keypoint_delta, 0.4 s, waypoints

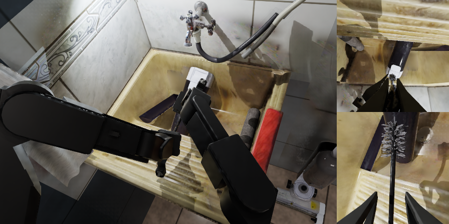R -96 705 496, -36 85 38, 79 50 -37, 41. L -134 688 386, 20 77 61, -95 1 31, 12. Camera 986, -18 80 57, 98 21 0

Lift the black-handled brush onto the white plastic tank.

R495501501504503497497498500 L500500500511500497488500504
